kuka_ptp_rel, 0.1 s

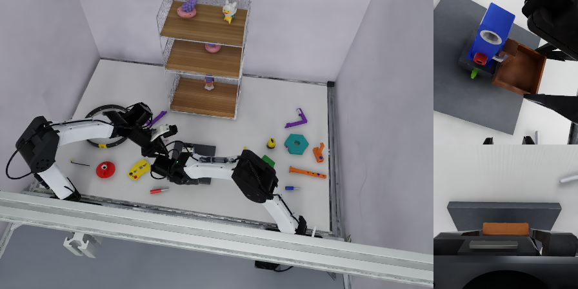R joints 76 123 93 -50 29 71, 189 9 60, 51 3 -86, -4 100 1, 60. L joints -40 90 59 -29 32 13, 224 96 118, -2 -66 -76, -89 -33 32, 21. Camera -390 -180 1202, 53 7 -84, 15 -99 1

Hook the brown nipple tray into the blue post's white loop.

R: PTP_REL {A1 -0.02, A2 0.03, A3 0.11, A4 -0.08, A5 0.00, A6 0.00}
R: GRIP(18.0)
L: GRIP(21.5)
